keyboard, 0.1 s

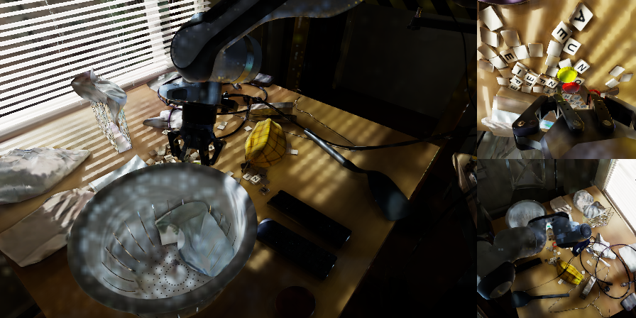R -104 512 552, -13 91 -39, 95 0 -32, 43. Camera 529, 0 65 76, 100 -1 0

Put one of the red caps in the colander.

-
